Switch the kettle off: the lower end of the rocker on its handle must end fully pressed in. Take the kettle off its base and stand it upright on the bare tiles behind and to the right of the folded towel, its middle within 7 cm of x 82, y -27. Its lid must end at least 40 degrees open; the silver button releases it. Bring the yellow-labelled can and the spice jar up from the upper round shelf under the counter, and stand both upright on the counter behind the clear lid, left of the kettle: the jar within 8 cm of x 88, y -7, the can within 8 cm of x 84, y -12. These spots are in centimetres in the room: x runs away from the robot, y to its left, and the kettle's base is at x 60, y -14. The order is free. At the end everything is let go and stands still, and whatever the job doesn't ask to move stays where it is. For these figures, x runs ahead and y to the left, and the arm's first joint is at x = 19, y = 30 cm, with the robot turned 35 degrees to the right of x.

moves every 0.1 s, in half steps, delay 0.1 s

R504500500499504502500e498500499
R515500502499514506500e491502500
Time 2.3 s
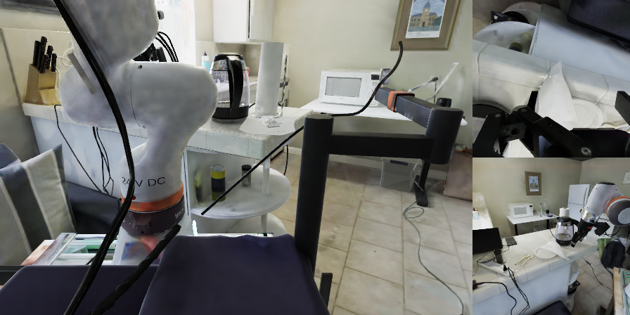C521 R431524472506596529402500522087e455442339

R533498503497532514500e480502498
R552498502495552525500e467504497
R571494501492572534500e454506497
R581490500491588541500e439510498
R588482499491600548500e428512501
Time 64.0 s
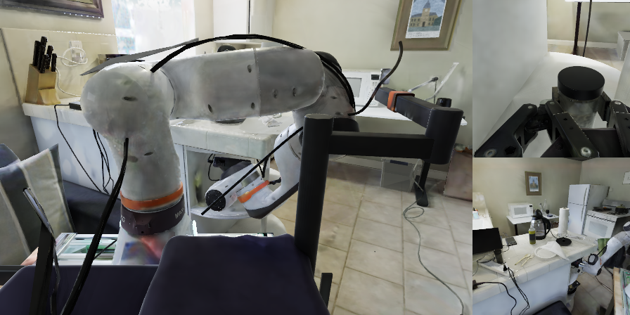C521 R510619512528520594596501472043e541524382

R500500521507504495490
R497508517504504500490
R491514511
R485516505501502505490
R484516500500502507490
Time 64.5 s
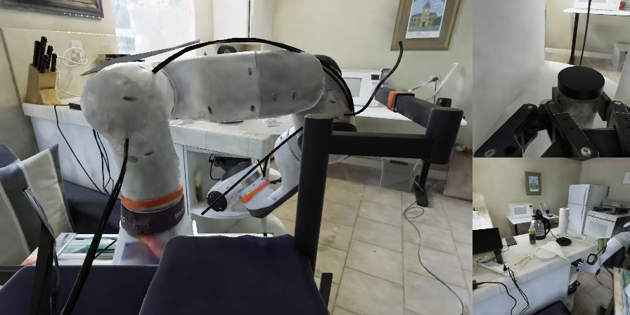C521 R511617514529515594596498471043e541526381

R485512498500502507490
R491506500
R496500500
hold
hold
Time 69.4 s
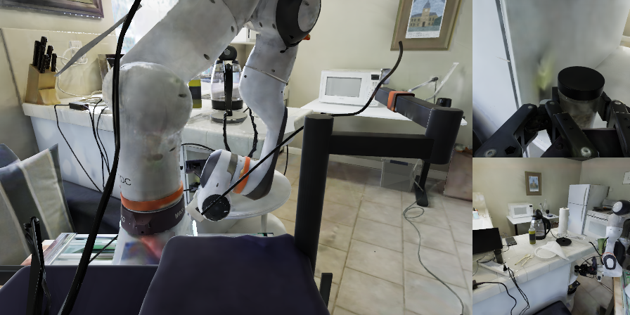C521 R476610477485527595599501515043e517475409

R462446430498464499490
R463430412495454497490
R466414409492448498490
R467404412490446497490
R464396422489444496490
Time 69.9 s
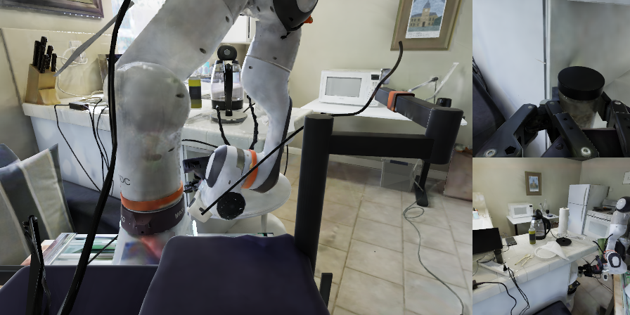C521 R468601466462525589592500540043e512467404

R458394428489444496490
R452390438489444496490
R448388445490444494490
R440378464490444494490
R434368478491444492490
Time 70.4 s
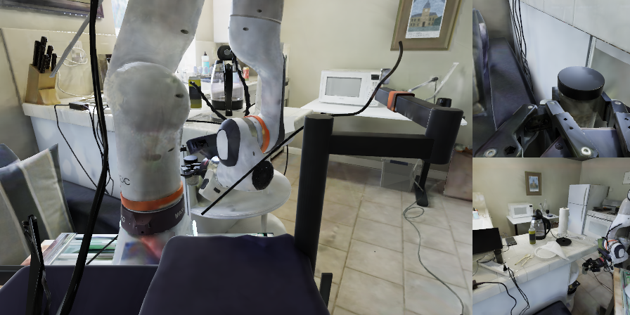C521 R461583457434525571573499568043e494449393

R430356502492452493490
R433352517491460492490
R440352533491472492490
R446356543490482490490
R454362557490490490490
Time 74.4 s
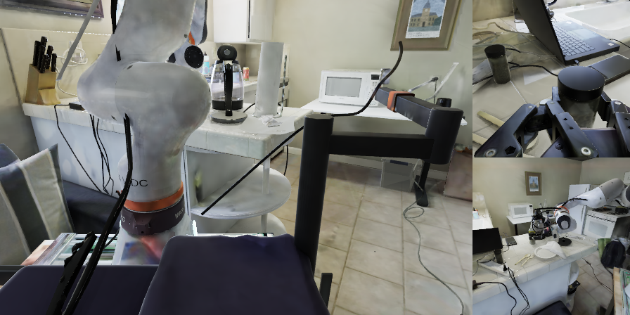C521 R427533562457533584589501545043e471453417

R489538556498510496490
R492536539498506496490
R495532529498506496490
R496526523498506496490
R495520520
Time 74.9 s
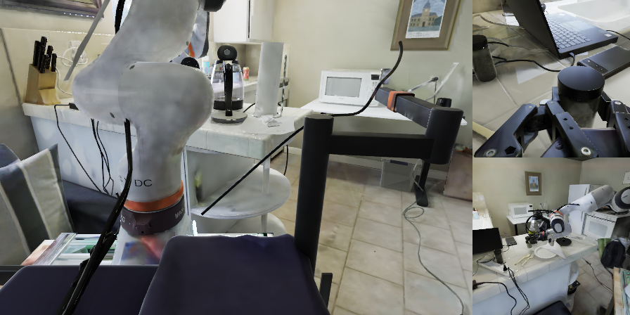C521 R427542568461534585591501541043e470460425

R493506517
R494502515
R493502512
R493504512
R493506512
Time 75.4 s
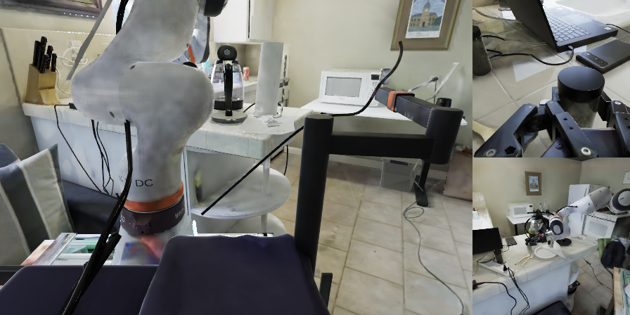C521 R427546569461535585591501541043e470462427

R493506512
R493500512
R491498511
R492498509
R492498509
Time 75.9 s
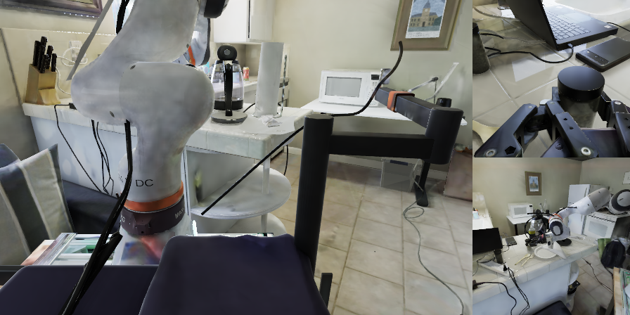C521 R427547569462534586591501541043e470463428

R492498509
R492498509
R492498507
R495498504
hold
hold
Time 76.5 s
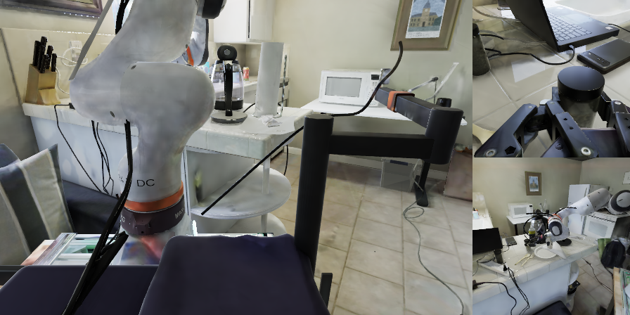C521 R425547570462534586591500540043e469463428

R504498500
R503498499
hold
hold
hold
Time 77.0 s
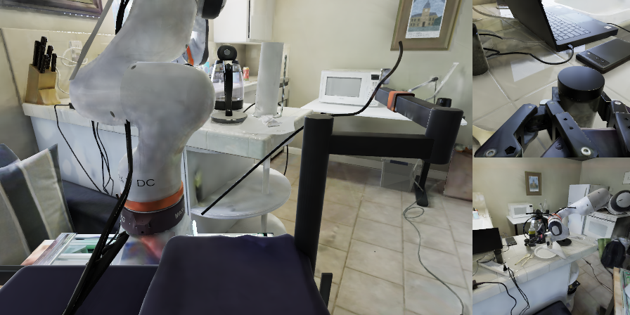C521 R426547571462535586592500540043e468463428

hold
R498500499
R498502499
R499500497500500500521
R499500497500500500521
R500500496500500500521
R500500496500498500513
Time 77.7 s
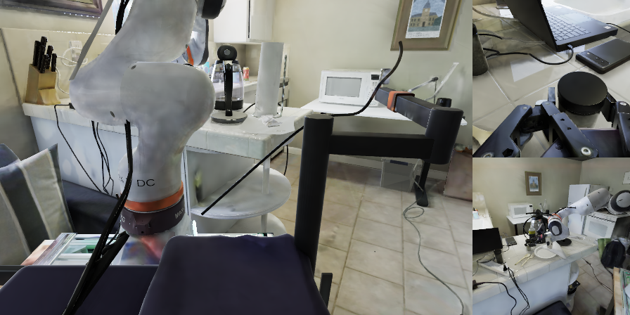C521 R426546571463535586592500540061e468463428

R506490481
R512480467
R522464446
R530450423
R539438400
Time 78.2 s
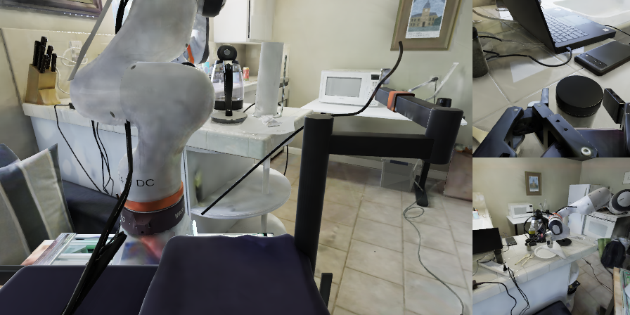C521 R428543569463534586592500539064e469460425

R543430384
R540436382
R532444387
R517466410
R506486432
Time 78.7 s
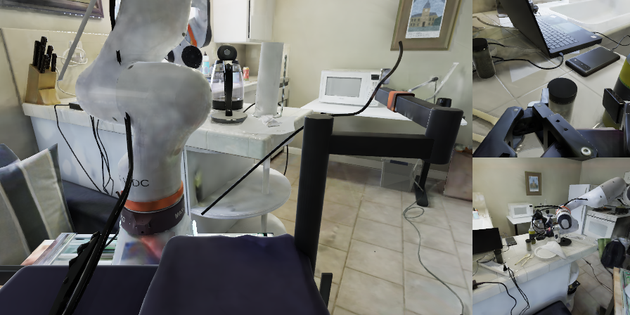C521 R435531556465535587592499538064e469450412

R498502451500494504500
R498510464500494504500
R498510471500496504500
R499508477
R500504479
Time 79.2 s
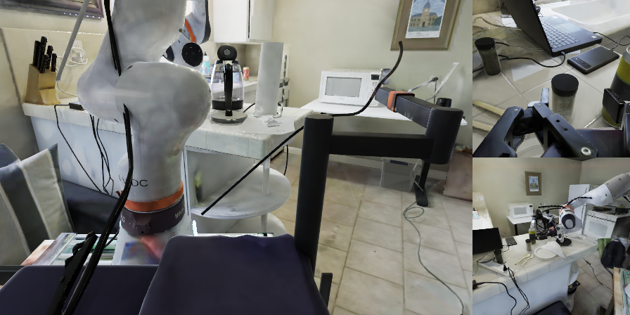C521 R435531552463534586592500539064e468447407

R498500483
R497498489
R499498495
hold
hold
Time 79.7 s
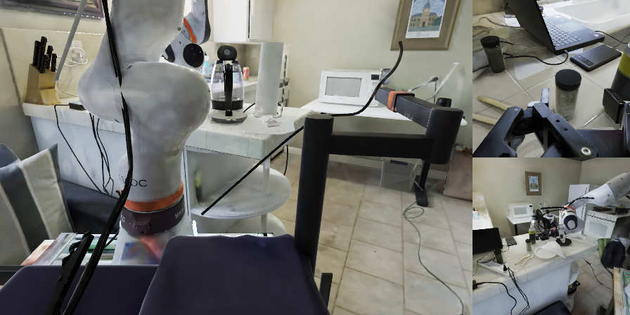C521 R435531549462534586592501540064e468445405

R501502505
R501502505
R500502504
R500502504
R500502504
R500502504
R500502504
R500502504
R500502504
R500502504
R500502504
R500502504
R500500504
R500500504
R500498504
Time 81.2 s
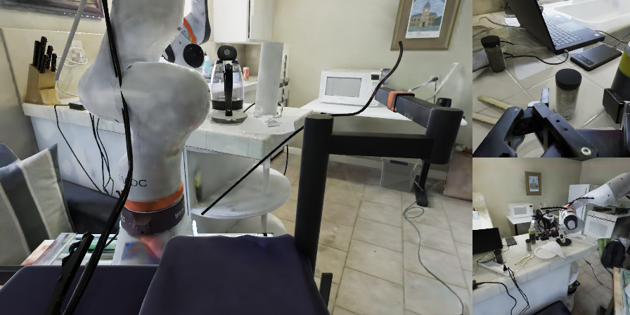C521 R435531549462534586592501540064e468445406

hold
hold
hold
hold
hold
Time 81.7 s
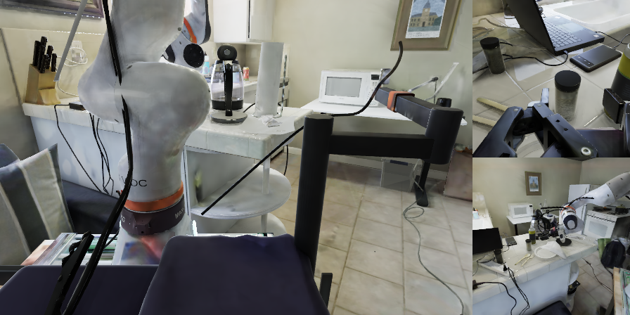C521 R435531550462534586592501540064e468446406

hold
hold
hold
hold
hold
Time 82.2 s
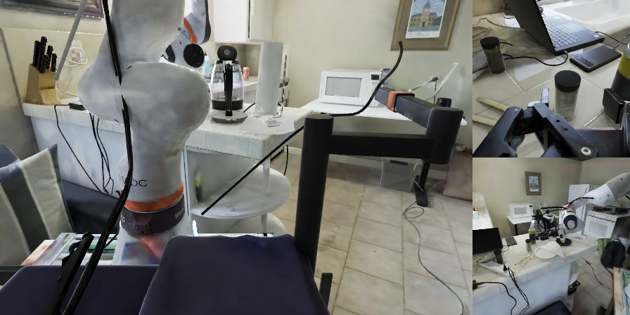C521 R435531550462534586592501540064e468446406

hold
hold
hold
hold
hold
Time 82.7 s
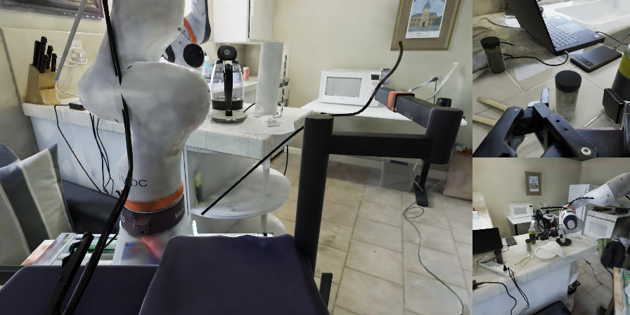C521 R434531550462534586592501540064e468446406

done
